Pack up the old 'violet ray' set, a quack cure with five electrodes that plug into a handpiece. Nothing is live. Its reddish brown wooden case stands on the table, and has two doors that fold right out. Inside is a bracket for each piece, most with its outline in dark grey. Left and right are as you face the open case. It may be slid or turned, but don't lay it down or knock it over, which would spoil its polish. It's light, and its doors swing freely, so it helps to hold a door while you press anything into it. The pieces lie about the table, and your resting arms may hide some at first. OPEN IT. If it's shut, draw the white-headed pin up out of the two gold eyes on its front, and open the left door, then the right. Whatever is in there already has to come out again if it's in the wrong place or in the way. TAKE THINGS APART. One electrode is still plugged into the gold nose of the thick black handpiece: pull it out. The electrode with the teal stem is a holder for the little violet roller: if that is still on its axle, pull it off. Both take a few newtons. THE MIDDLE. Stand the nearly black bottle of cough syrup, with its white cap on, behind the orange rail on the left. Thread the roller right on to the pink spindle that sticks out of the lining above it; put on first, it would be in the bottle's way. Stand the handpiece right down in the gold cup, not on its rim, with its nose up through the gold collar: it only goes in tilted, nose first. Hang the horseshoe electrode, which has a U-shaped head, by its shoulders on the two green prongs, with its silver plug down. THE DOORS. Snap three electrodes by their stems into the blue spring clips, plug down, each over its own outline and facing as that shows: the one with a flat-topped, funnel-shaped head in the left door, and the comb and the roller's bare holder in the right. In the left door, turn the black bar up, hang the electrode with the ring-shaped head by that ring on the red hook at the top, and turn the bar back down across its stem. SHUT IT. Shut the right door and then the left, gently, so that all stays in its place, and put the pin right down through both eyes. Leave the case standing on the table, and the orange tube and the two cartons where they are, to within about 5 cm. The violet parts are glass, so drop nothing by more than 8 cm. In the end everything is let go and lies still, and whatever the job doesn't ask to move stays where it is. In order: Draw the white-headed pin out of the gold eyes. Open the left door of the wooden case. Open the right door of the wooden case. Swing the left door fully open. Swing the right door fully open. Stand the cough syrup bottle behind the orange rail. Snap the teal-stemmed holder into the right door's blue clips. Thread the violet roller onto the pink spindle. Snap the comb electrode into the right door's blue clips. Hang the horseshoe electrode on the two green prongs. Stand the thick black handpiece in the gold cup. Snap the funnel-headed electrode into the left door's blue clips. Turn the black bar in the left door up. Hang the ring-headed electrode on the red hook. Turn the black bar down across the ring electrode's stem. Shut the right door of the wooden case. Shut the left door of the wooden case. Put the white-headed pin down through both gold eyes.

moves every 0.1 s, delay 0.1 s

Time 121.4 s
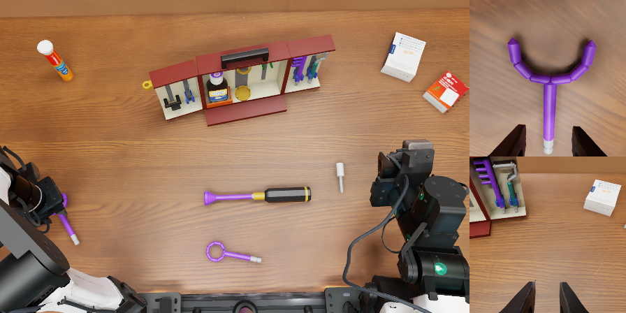C571 R568685313495548588600500505020 L397725289508599489581500558033

L502516497
L502514497
L502510497
L502507497
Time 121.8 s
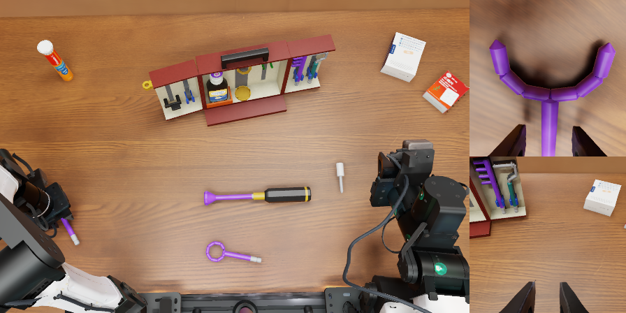C571 R568685313495548588600500505020 L398730288508599489582500558033

L500503499
hold
hold
hold
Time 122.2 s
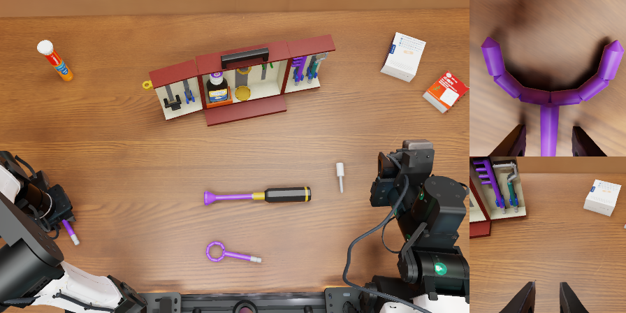C571 R568685313495548588600500505020 L398731288508599489582500558033

hold
L500500500500500500468
L500500500500500500468
L500500500500500500491
L500500500500500500492
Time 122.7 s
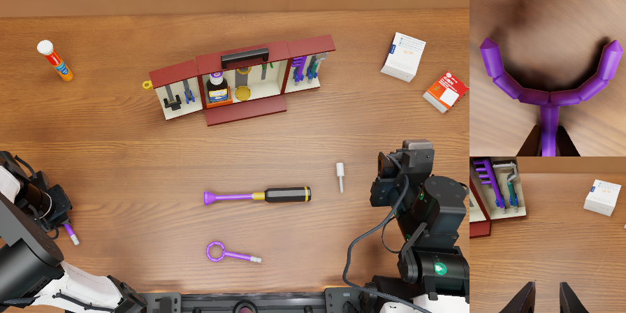C571 R568685313495548588600500505020 L398731288508599489582500558010

L500500500500500500491
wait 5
L497477506502500502491
L494455512505500503491
L513451520512501505491
L531455529521502508491
L555466529523503507491
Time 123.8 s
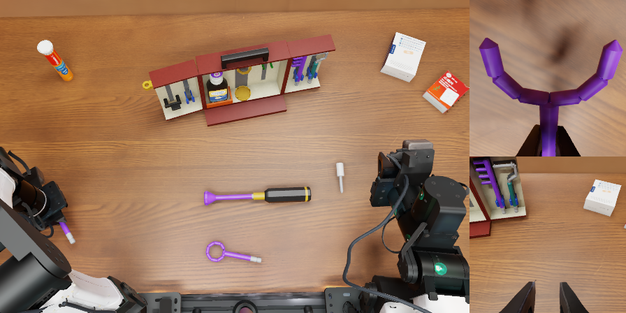C571 R568685313495548588600500505020 L401720290503600495583500556010

L568475527524503504491
L567478528524501505491
L565478527524499506491
L565480529523498505491
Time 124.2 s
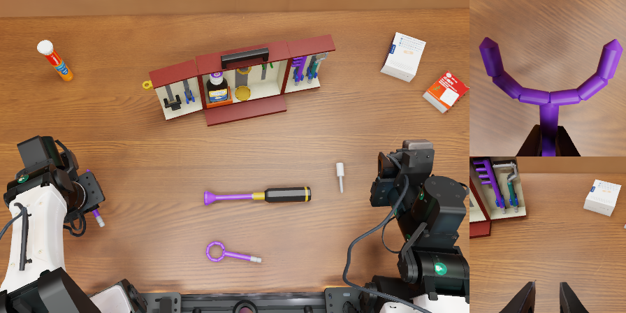C571 R568685313495548588600500505020 L423714299495597522589495545010

L563483528523496505491
L560490528521495505491
L557495527519494506491
L557488532521493506491
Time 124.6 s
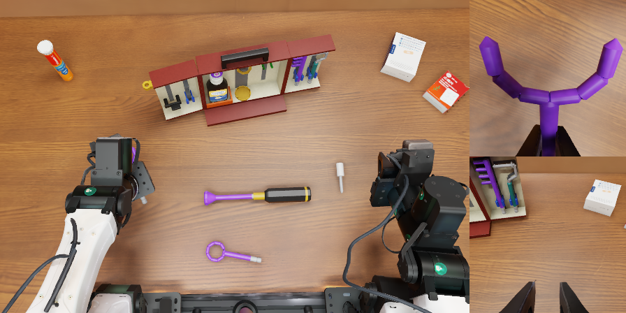C571 R568685313495548588600500505020 L446710311492588546593490536010

L557480538524492506491
L556478538526493506491
L556474541528493507491
L556474539527495508491
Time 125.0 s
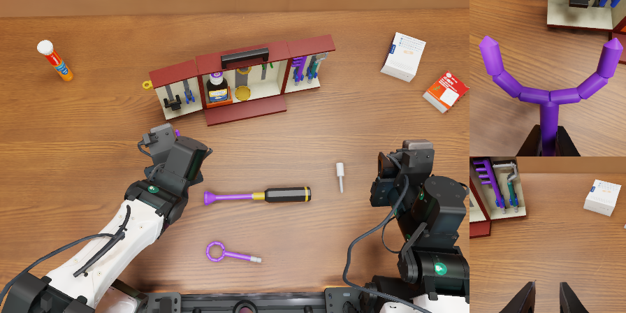C571 R568685313495548588600500505020 L468709322487575565594489531010

L556475538527497509491
L556474537527498509491
L557474536527498510491
L558475534526499511491
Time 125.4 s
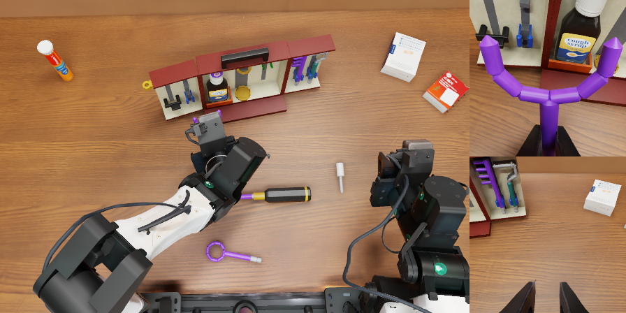C571 R568685313495548588600500505020 L489706335484553583596488526010

L559476532525499512491
L558477531524500514491
L558479530523500515491
L546493536517501515491
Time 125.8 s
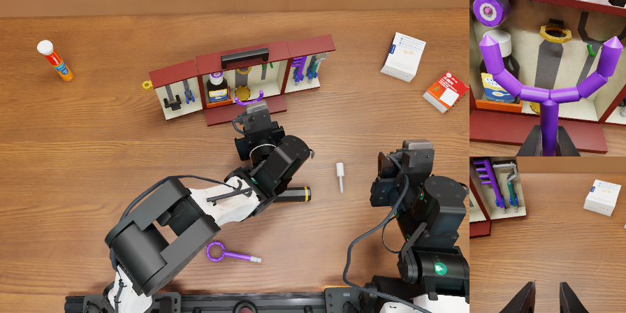C571 R568685313495548588600500505020 L510702348483525595597485521010

L536508542512501515491
L518511538505501513491
L500507533500499512491
L493497524499499507491
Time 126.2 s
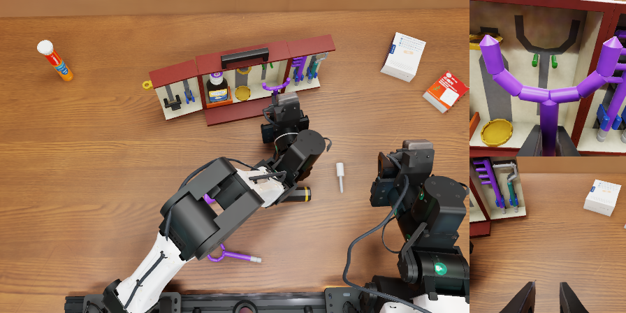C571 R568685313495548588600500505020 L517708359480515597598497521010

L497494517500500503491
L503497509
L507497505
L509496504
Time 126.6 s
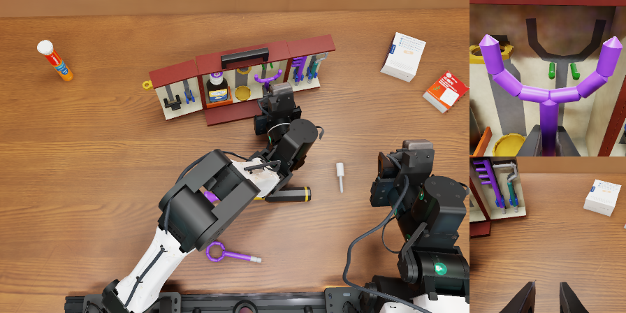C571 R568685313495548588600500505020 L513708362477515596597500523010

L509495504
L509495504
L509495504
L507496503
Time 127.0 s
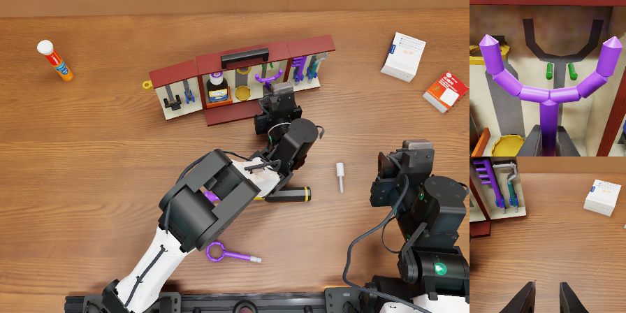C571 R568685313495548588600500505020 L514707363478514596597500522010

L505498502
L503500501
hold
hold
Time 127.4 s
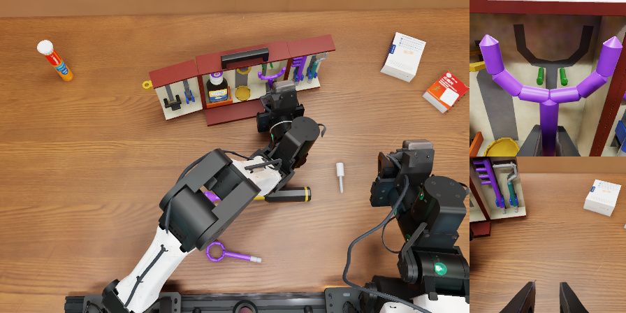C571 R568685313495548588600500505020 L515706364479514597598499521010

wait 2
L500499505500502499491
L500499510501503498491
L498501513500503500491
L495504513499502501491
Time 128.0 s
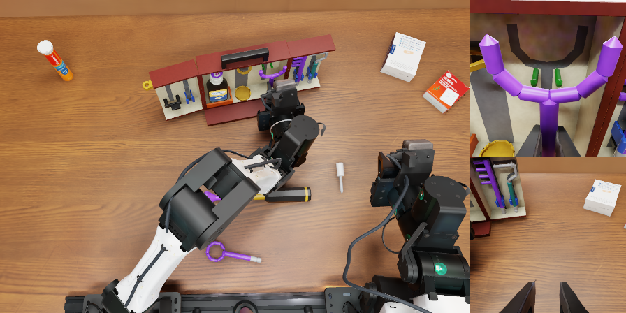C571 R568685313495548588600500505020 L516707366482515597598499519010

L496501510
L498498507
L499497504
L499498503
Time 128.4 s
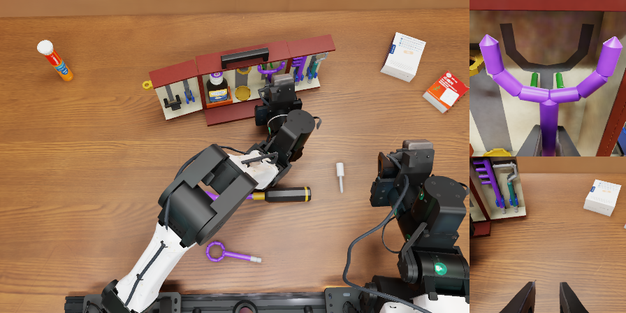C571 R568685313495548588600500505020 L515707368483515597598500517010

L498499502
L497499502
L497499502
L497499502
L497499501
hold
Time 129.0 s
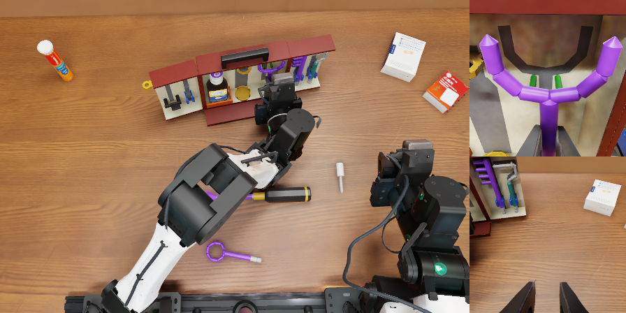C571 R568685313495548588600500505020 L515707368483515597598500518010

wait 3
L499498504501499499491
L498497507
L497497510
L497499511
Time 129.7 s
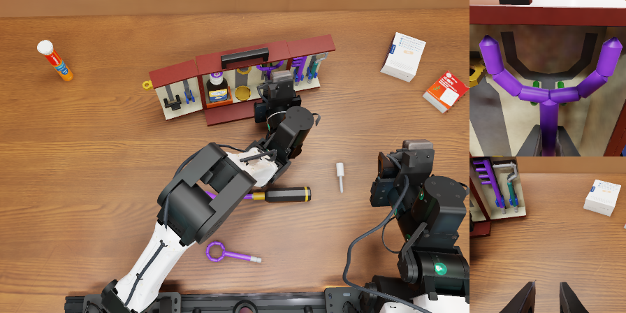C571 R568685313495548588600500505020 L514706370482514597598498519010

L499502507
L500503507
L500503507
L499503508
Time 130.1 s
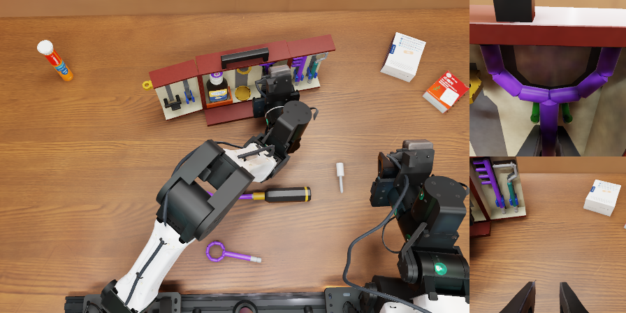C571 R568685313495548588600500505020 L514705373482514597598498519010

L500505505
L501507504501501499491
L501507502
L501505501
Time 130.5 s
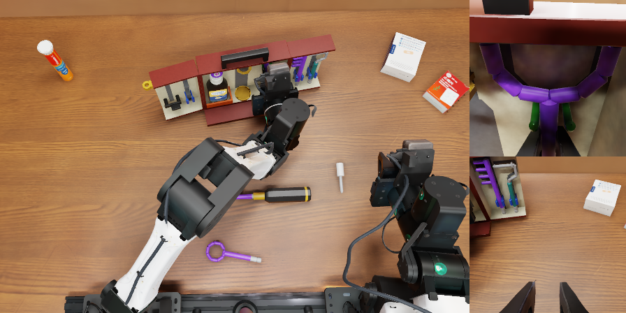C571 R568685313495548588600500505020 L513707374482514597598498518010

L501503500500500501491
L500503500499500501491
L501503500
L501503500
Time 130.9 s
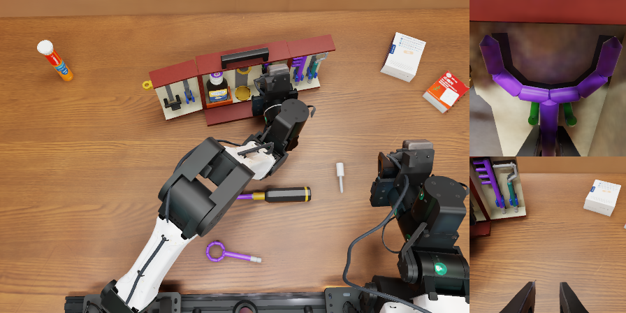C571 R568685313495548588600500505020 L513708374482514597598499518010

hold
hold
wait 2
L500501500500500500514
L500501500500500500511
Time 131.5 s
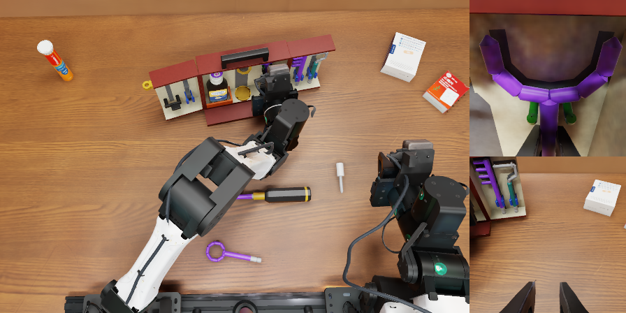C571 R568685313495548588600500505020 L513708374482515597598499518012

L500500500500500500508
hold
hold
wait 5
R491508500495493497534 L502497482501499499500
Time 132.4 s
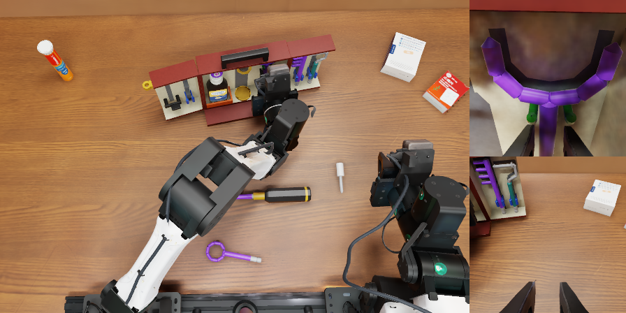C571 R568685313495548588600500505020 L513708374482515597598499518021

R482516499490486493534 L503494465501498498500
R477518498487481489516 L498494453
R474514498489478487500 L496483448501499497500
R474509498491477487500 L476471452501500495500
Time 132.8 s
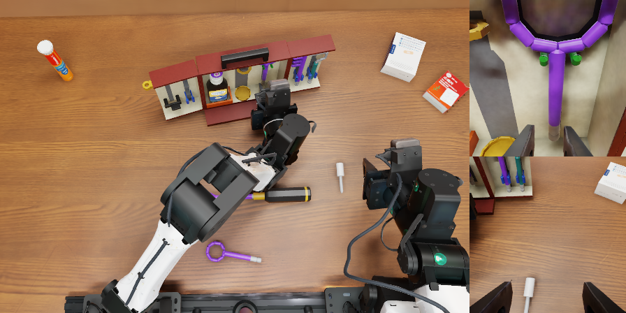C571 R565690312490560579598494518053 L513712363483518597599503517021

R475509498491477486500 L457469454499500494500
R477510498491478486500 L448472452497501494500
R479510498491479485500 L447476452496502495500
R480510497491479485500 L446480453495502495500
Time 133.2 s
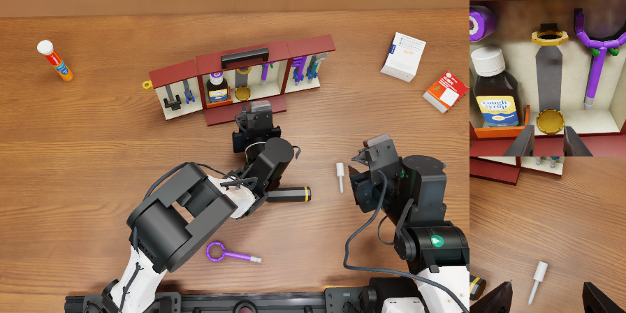C571 R558694311482571568590485540053 L499705347484522596599502516021

R480510497491479485500 L446482454494503495500
R480510498491479485500 L446482455494503494500
R479511498491478485500 L447481457495504494500
R480511497491478486500 L448483458495504495500
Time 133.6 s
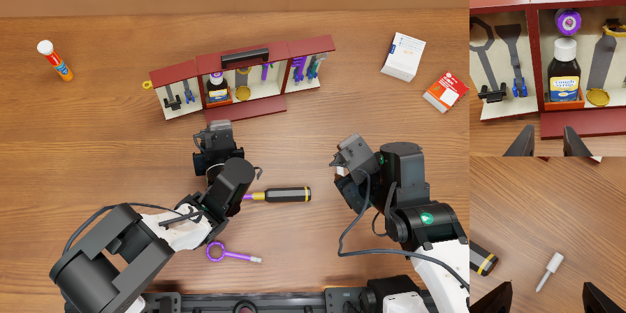C571 R552698309480582553577479560053 L479700332486531594599503514021

R480511496491478486500 L449486458494505496500
R480510497491479486500 L450487458494506496500
R480511497491479486500 L453487459494506495500
R480511497491479486500 L455478465496508495500
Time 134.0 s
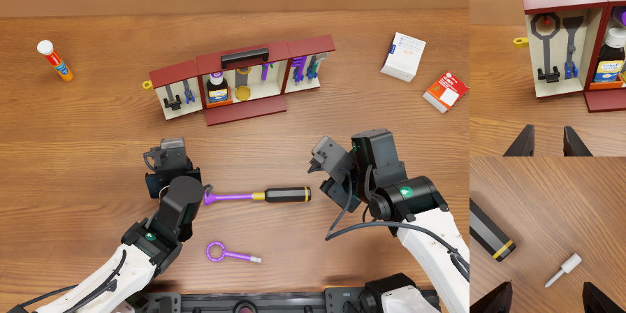C571 R546702308482591538559479578053 L459694317487541590599503513021

R480512497491479486500 L457469470498509495500
R480512497491478487500 L464475477496511496500
R481512496490479487500 L474477484496514496500
R481512496490479487500 L489484490496516498500
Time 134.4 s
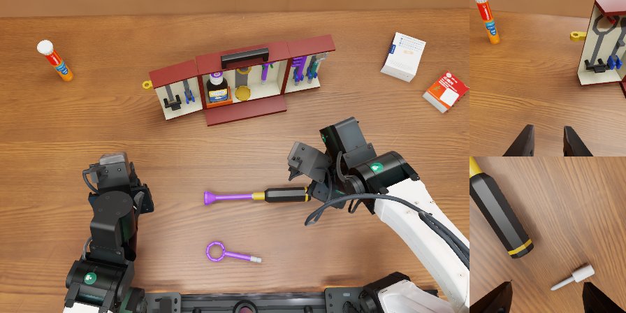C571 R540705307489597523538483591053 L438688307485549586598499518021

R481512496490478487500 L500485493500516499500
R481513496490478487500 L509485498503515499500
R481513496490478487500 L510488500504511500500
R480516495490479488500 L510491500503508500500
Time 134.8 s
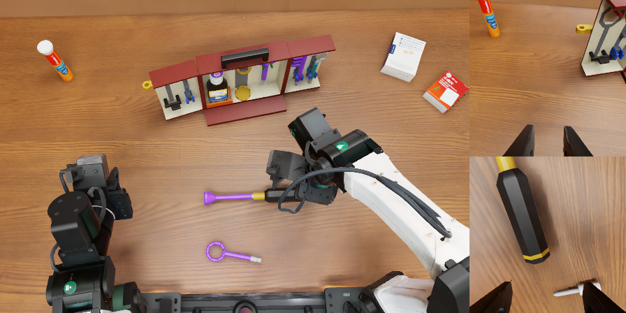C571 R534708306498600510516491598053 L436686305494552585600497508021

R481519495489480489500 L507493500503505501500
R488524495492485493500 L504492500503503501500
R494527496496489496500 L503493500503502501500
R498519496499493498500 L502493500503502501500
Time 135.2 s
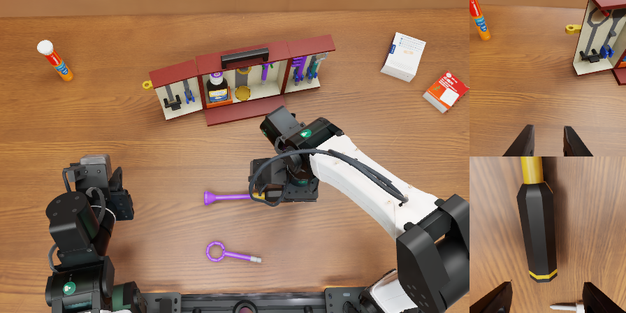C571 R529714307504600503501497600053 L437685305497551586600498504021

R501516492498495498500 L501495500
R502513489496496497500 L501497500
R502512489496497497500
R502512489496497497500
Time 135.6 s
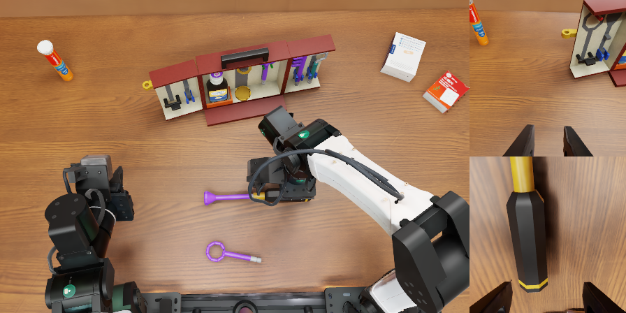C571 R528715308504600504499496600053 L438684305498550587600498503021

R502512489496497497500
R502512489496497497500
R502510491497498498500
R501505495
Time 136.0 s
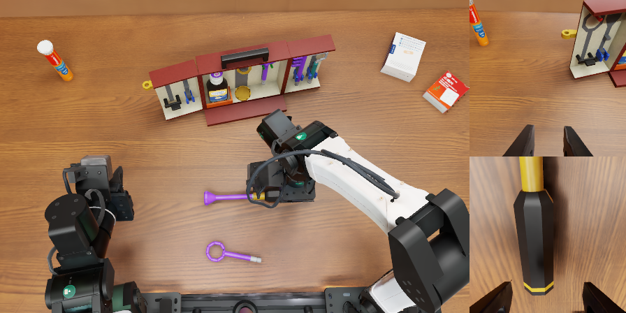C571 R529717306506600501497499600053 L438684305498550587600498503021

R500502498
hold
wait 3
R500512499
R501525498500499500500
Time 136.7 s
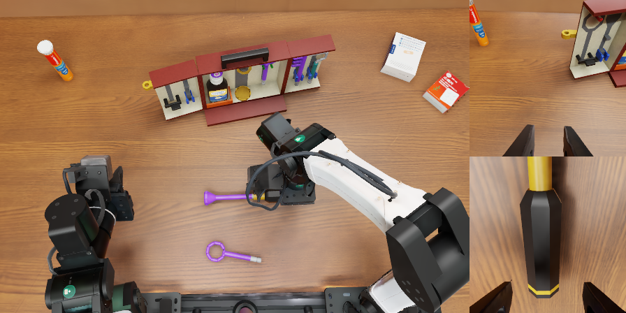C571 R528718306505600502496498600053 L438684305498550587600498503021

R503528496
R504524496
R503517498
R502514499
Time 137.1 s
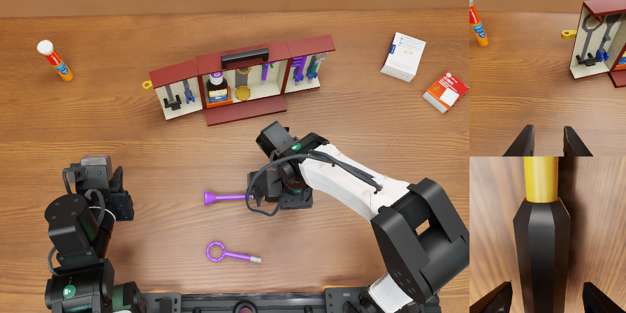C571 R529727305505600502495499600053 L438684305498549587600498503021

R502510499
R501507500
R501503500
hold
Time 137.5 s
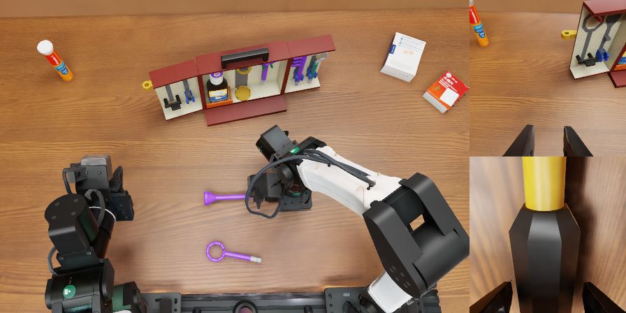C571 R529730304506600501495499600053 L438684305498549587600498503021

hold
hold
hold
R501500501500500500460
R501500501500500500460
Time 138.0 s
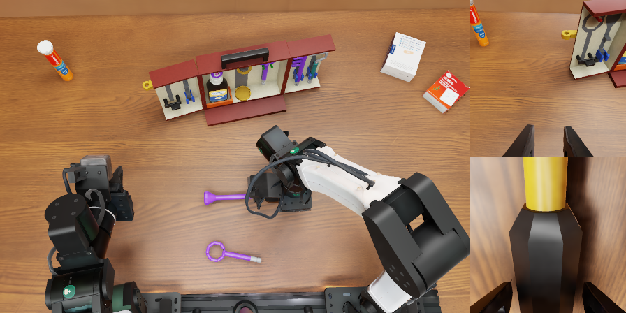C571 R529730304506600501495499600032 L438684305498549587600498503021

R500500500500500500468
R500500500500500500469
R500500500500500500469
R500500500500500500469
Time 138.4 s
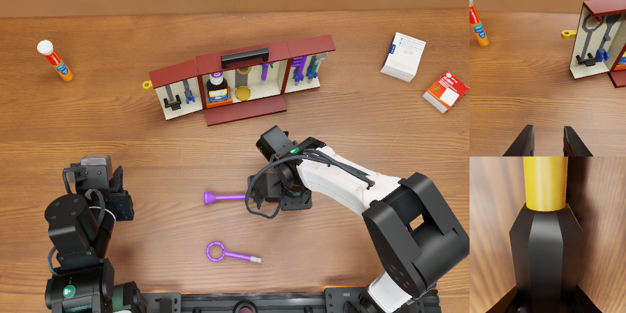C571 R529730304506600501495499600031 L438684305498549587600498503021

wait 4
R497478505502501502490 L516492499500498492508
R492455510504501504490 L533483498500496485508
R483446514507504511490 L543479499499493480505
R472443521511508520490 L539480500498488477500
